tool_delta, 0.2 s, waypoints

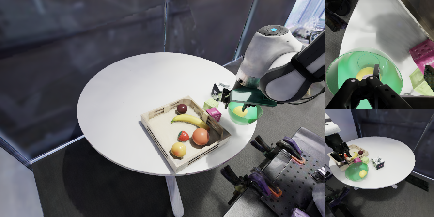R 319 491 502, 7 99 14, -97 4 23, 68. Camera 613, 1 70 71, 100 -2 0

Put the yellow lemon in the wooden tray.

R475469493496493499499
